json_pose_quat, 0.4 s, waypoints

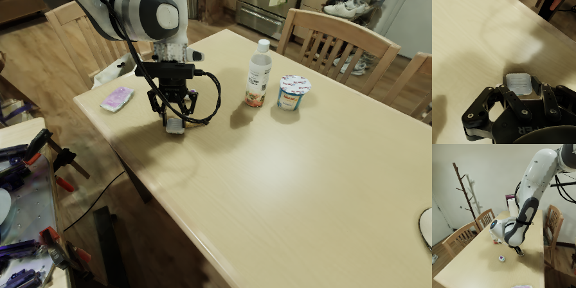R 488 43 31, -24 -36 -90, -81 58 -2, 52. Camera 359 -421 516, 31 54 -78, 87 -50 0
{"arm": {"position": [0.488, 0.043, 0.031], "rotation": [0.196, 0.444, -0.867, 0.110], "gripper": 0.052}}

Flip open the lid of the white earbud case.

{"arm": {"position": [0.468, 0.034, 0.044], "rotation": [0.024, 0.459, -0.888, 0.011], "gripper": 0.042}}
